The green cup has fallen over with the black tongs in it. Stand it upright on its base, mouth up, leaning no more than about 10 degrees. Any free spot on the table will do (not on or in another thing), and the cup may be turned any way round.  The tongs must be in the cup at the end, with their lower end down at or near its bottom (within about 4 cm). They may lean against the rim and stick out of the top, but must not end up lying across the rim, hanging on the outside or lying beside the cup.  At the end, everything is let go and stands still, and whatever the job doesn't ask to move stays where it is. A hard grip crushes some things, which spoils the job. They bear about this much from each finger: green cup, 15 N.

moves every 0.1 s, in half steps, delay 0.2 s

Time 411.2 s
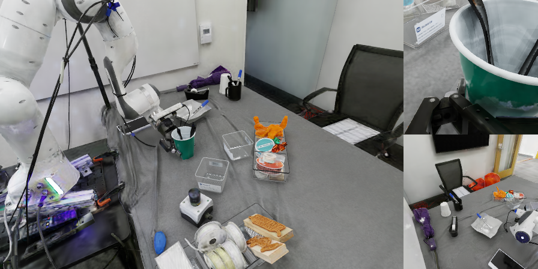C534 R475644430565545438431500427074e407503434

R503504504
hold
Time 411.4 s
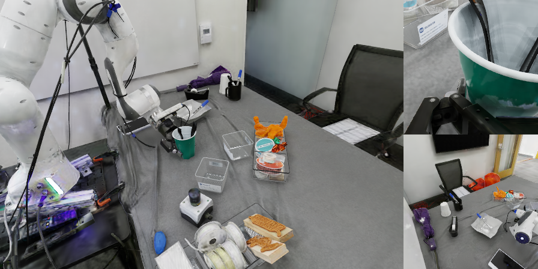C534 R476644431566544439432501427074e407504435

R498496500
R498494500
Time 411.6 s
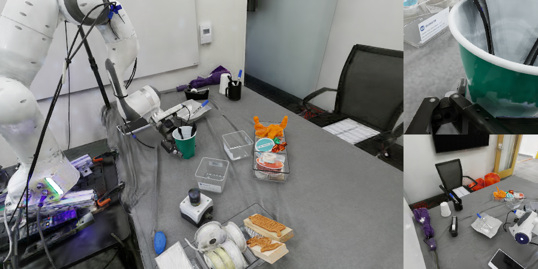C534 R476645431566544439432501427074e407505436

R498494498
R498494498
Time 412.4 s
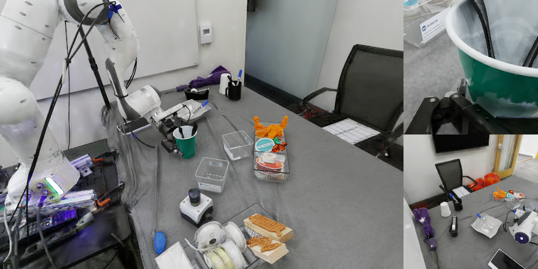C534 R476645431566545440432502427074e407505436

R495498495
R495500497
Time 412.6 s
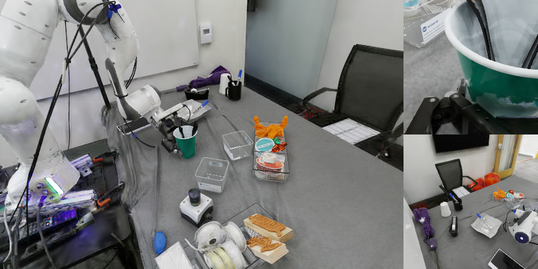C534 R477645432566545440432502427074e407504436

hold
hold
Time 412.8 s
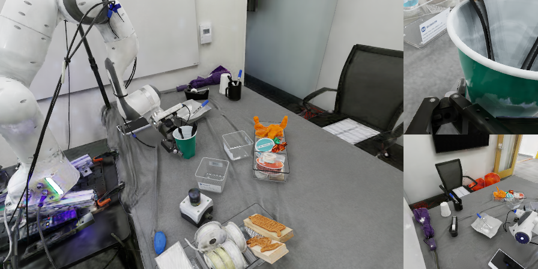C534 R476645431566545440432502427074e407504435

hold
hold
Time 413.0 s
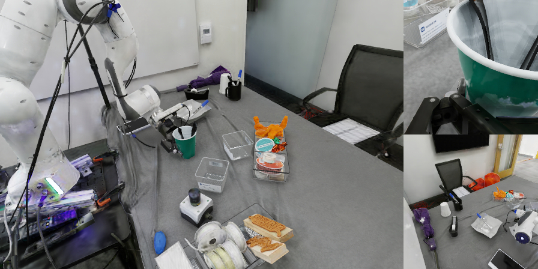C534 R476645431566545440432502427074e407504435

R495496505500500500510
R487492510500500500510
R477482522500500500508
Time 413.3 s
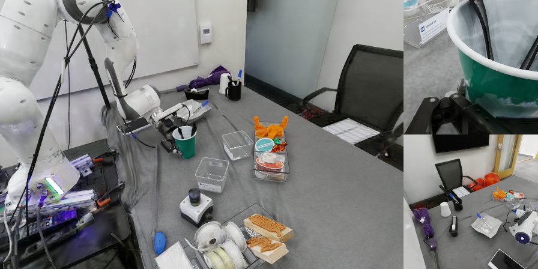C534 R476645431566545440432501427075e407504435

R466474531
R450454544
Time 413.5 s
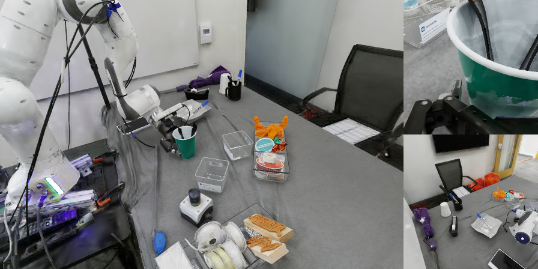C534 R476644432566545440432501426084e407504435

R437436552
R429416555
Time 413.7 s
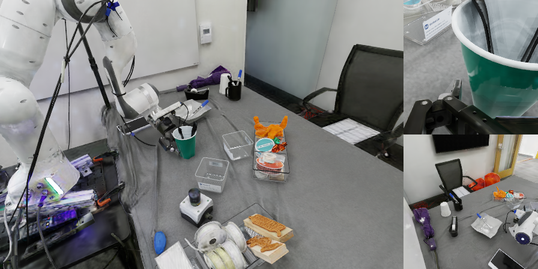C534 R474644434566546441433502426084e405502435

R427402553495502497500
R447422534495502497500
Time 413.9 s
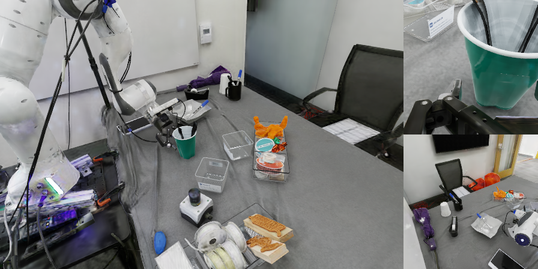C534 R470640438566547441433502426084e403500435

R468446513495502497500
R483472494495504497500
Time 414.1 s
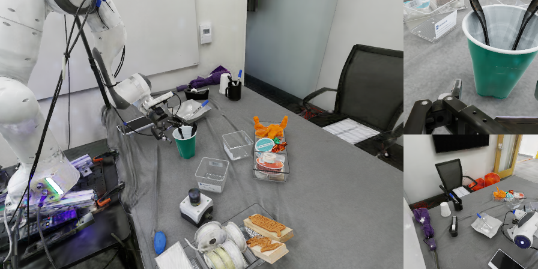C534 R465634443566547441433502426084e399496434

R492488487496506499500
R494494489496506499500
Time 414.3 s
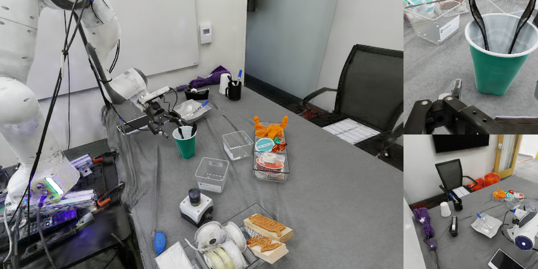C534 R463630445567547442434502425084e396493432

R495494491496506499500
R497496494
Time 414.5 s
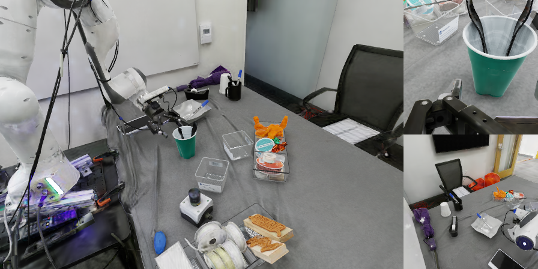C534 R462630445567546442433502425084e396493432

hold
R499500504
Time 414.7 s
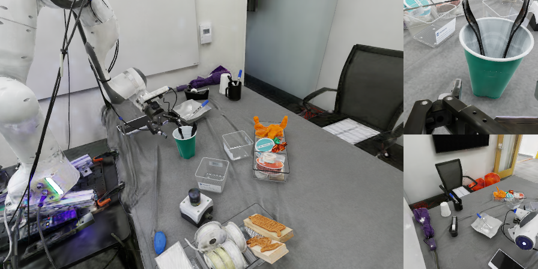C534 R462629444566546441433502426084e396493432

R499500506
R501502506
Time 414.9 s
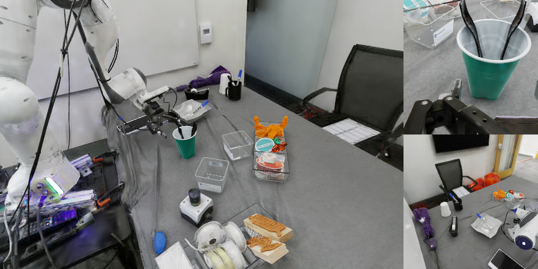C534 R462629443566545440432501427084e396493432

R503502506
R505502503
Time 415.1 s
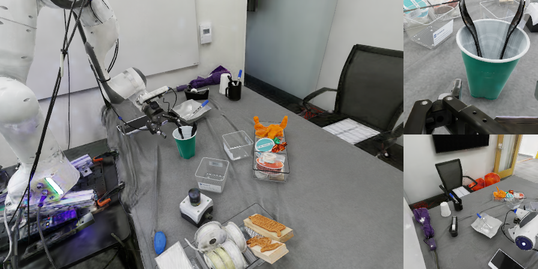C534 R461629443566545439432501427084e396493432

R503502504
hold
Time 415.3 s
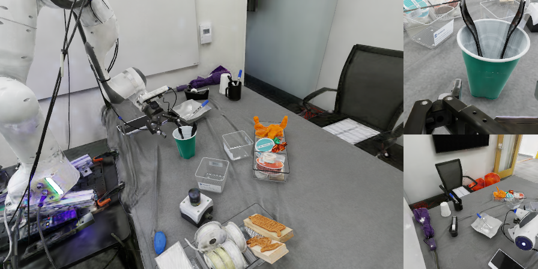C534 R461629444566545440432501427084e396493432

hold
R500504500
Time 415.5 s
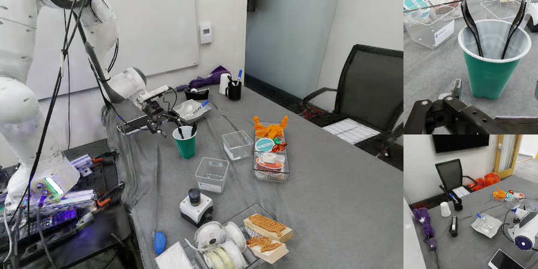C534 R462629444566545440432501427084e396493432

R500504500
R500504500
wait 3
